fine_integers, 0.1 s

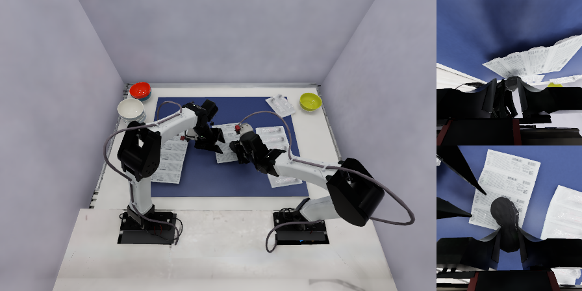R 280 -87 69, 66 28 -69, 40 -92 1, 37. L 305 9 79, -5 -29 -95, 97 -23 1, 50. Camera -113 14 851, 48 0 -88, 0 -100 0
28009,-8658,6862,-26985,-5639,-11549,3707,30480,898,7947,22899,18166,-3355,4998

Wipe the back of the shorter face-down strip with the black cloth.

29461,-7807,9021,-26565,-5120,-12452,2662,30356,996,7816,22949,18288,-3427,4929
